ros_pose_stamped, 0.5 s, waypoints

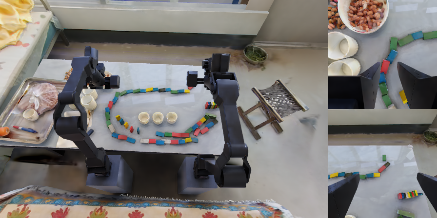R 349 -227 272, 76 0 -65, 0 -100 0, 86. L 378 259 136, 28 -2 -96, 3 -100 3, 26. Camera -149 -39 845, 50 -1 -87, 2 -100 2
right_pose: {position: {x: 0.3492, y: -0.2266, z: 0.2723}, orientation: {x: -0.907, y: 0.002, z: -0.421, w: 0.001}}
right_gripper: {position: 0.0858}
left_pose: {position: {x: 0.3775, y: 0.2587, z: 0.1357}, orientation: {x: 0.990, y: 0.017, z: 0.141, w: 0.012}}
left_gripper: {position: 0.0257}

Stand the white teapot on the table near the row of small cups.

right_pose: {position: {x: 0.3492, y: -0.2266, z: 0.2724}, orientation: {x: -0.907, y: 0.001, z: -0.421, w: 0.001}}
right_gripper: {position: 0.0860}
left_pose: {position: {x: 0.3617, y: 0.4530, z: 0.1763}, orientation: {x: 0.957, y: 0.239, z: 0.159, w: -0.037}}
left_gripper: {position: 0.0254}
